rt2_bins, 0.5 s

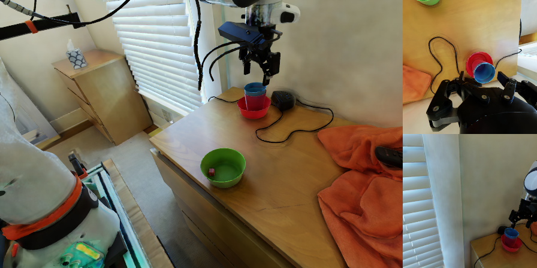R 605 42 151, 0 11 -99, 15 98 11, 88. Camera 137 -364 443, 38 68 -62, 79 -59 -17

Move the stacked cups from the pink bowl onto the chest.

0 133 127 123 128 128 128 1
